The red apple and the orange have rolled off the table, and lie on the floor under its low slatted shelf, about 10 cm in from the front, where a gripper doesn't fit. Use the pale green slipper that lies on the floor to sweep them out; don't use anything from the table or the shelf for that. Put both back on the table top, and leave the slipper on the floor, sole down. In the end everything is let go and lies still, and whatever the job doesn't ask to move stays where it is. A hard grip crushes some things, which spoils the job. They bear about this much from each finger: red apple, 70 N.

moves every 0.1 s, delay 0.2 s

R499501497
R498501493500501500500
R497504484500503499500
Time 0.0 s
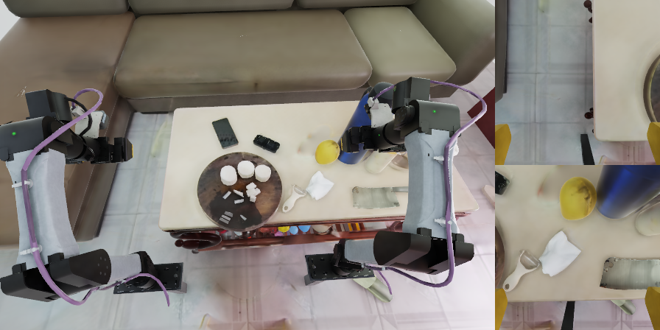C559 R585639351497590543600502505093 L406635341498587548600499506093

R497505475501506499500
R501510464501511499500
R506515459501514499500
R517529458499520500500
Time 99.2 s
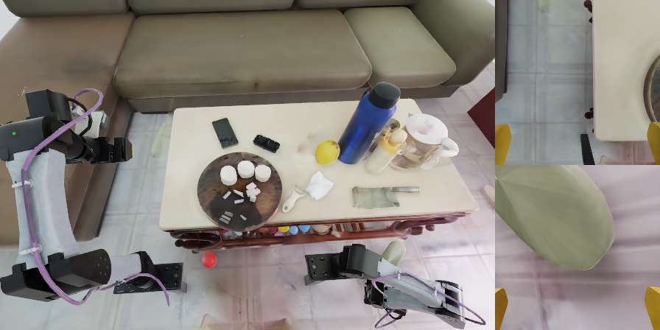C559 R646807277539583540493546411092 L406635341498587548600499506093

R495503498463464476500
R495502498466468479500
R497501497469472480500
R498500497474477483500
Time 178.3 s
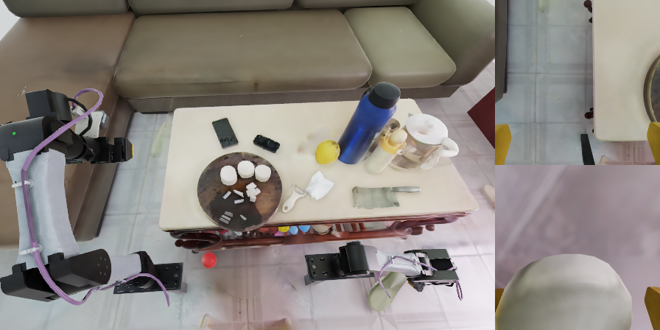C559 R685812288495598518568517429092 L406635341498587548600499506093

R493508501500502502500
R493508501500502502500
R491508502500502503500
R492507501500502502500
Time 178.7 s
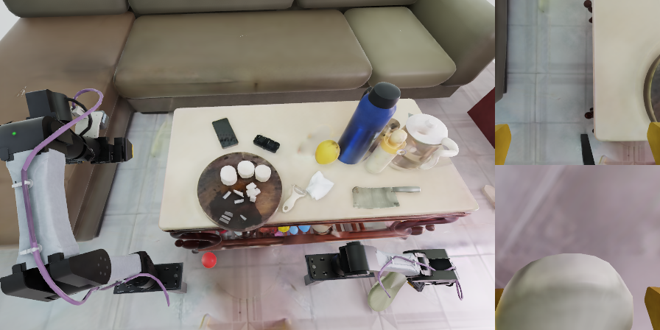C559 R685813288494598518568517429092 L406635341498587548600499506093

R495505501
R498501501
hold
hold
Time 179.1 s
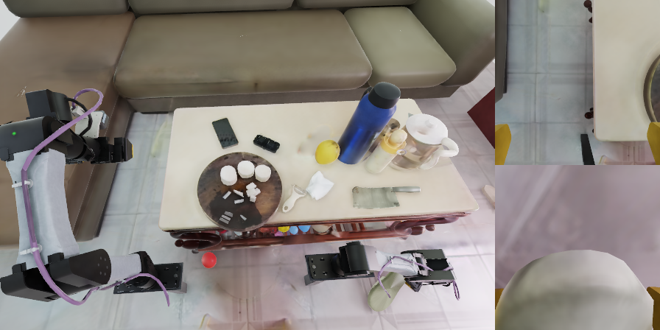C559 R683814288492598518566519427092 L406635341498587548600499506093

R502499500
R504498500
R506498500
R506497500
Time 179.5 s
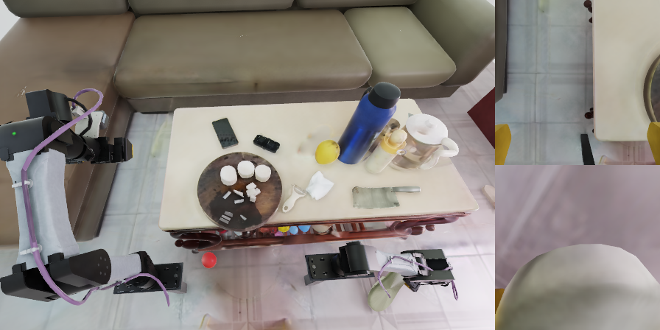C559 R682815288491598518566520427092 L406635341498587548600499506093

R508497500
R508497499
R509496499
R509496499
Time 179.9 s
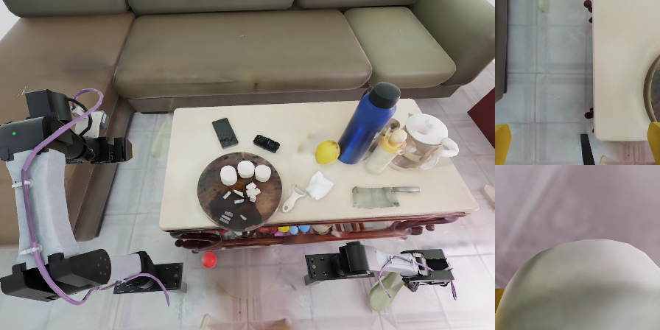C559 R681815288490598518566520427092 L406635341498587548600499506093

R509496500500500498460
R508496500500500498460
R505497500500500499460
R497501500500500501460
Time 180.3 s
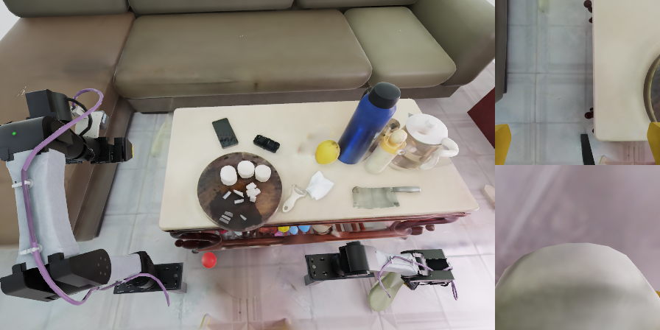C559 R683815288492598518566519427071 L406635341498587548600499506093

R496501500500500501460
R496501500500500501460
R505493500500501500490
R515483499500503498490
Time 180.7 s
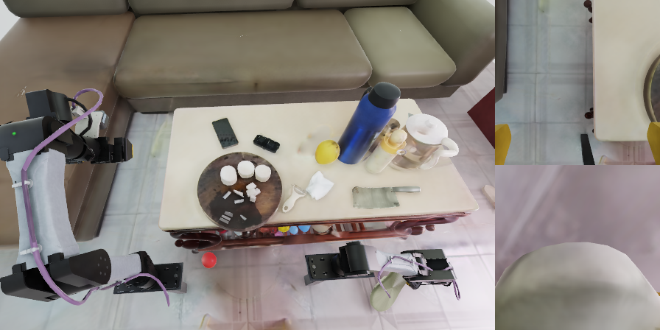C559 R684814288493598518566518427068 L406635341498587548600499506093

R518479499501507497490
R519476499502511498490
R528470499504516495490
R535467499505521493490
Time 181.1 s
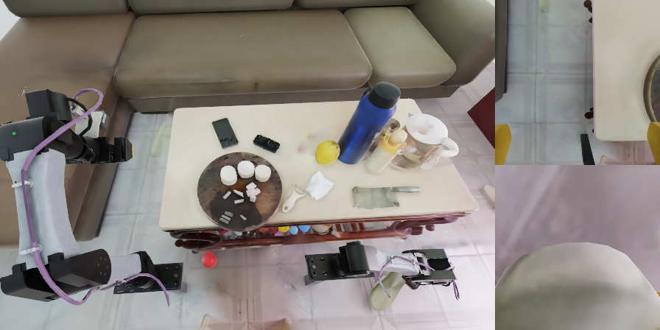C559 R683814288492598518565519426068 L406635341498587548600499506093

R543462500506525491490
R552458499507528488490
R562453498508532485490
R567450496510535483490
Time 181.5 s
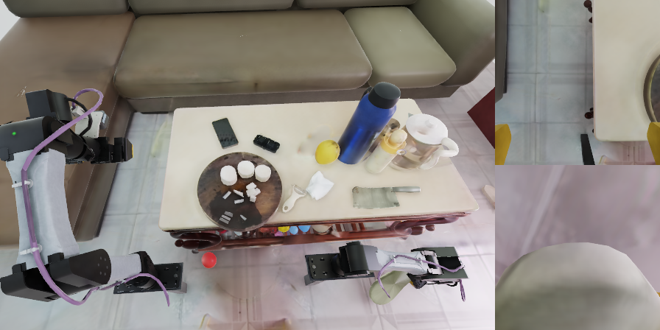C559 R688807289498598520551519416068 L406635341498587548600499506093

R573449495511536480490
R575450494511536478490
R573456494512536477490
R570460495512535476490
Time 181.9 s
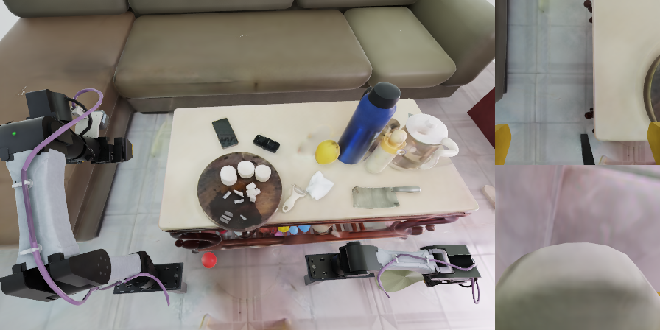C559 R701798290513596523529519406068 L406635341498587548600499506093

R567463495512534475490
R566463496512534474490
R563466496511534473490
R560469499510533472490
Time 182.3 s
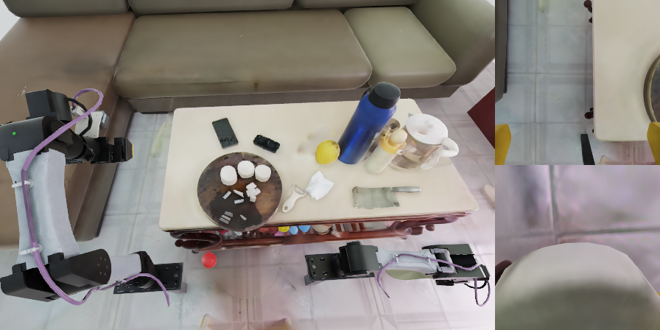C559 R718791290540589523497526404068 L406635341498587548600499506093

R555472505510532470490
R550475508511531469490
R536484514512531470490
R526490517513530472490
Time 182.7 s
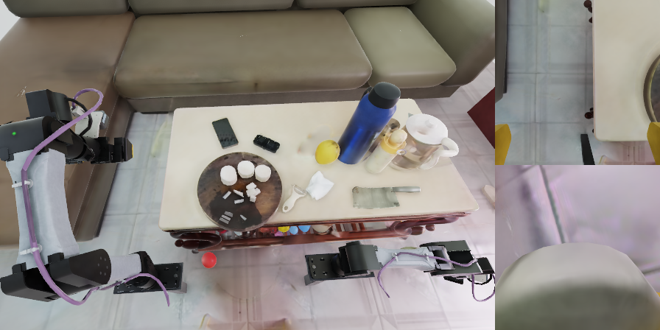C559 R733784292562577514475537411068 L406635341498587548600499506093

R516493521513528473490
R511493523512527473490
R507490531515522473490
R506487543515516473490
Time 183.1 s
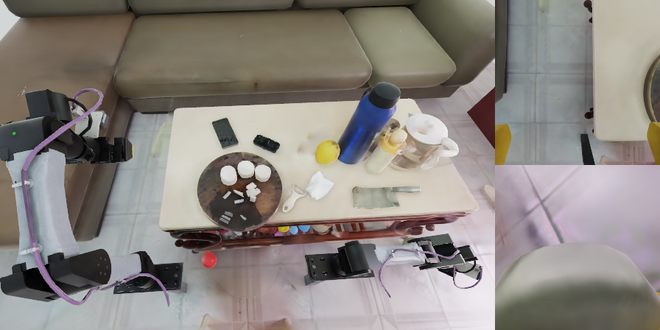C559 R736787296574567501461544419068 L406635341498587548600499506093

R504486548516509475490
R503487552518505477490
R504486554519500480490
R506486556520496482490
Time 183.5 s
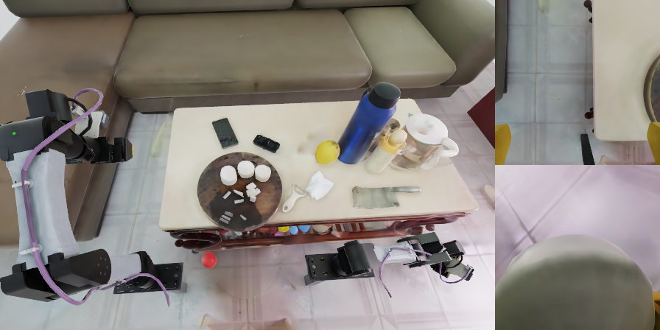C559 R735790292580555478448547428068 L406635341498587548600499506093

R507486558520493483490
R508486559520492483490
R508486560520492483490
R508486560520491484490
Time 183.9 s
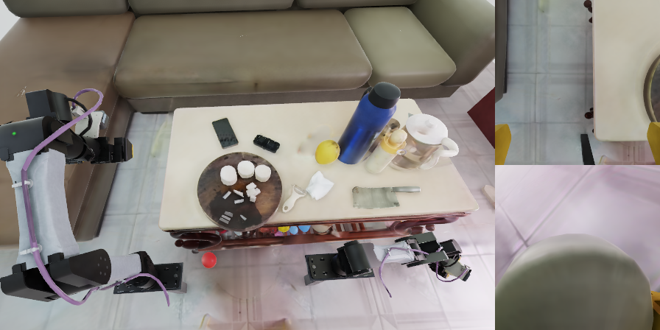C559 R734790291581553474446547430068 L406635341498587548600499506093

R508485560520491484490
R508486560521491484490
R508486560521491484490
R508486560521491484490
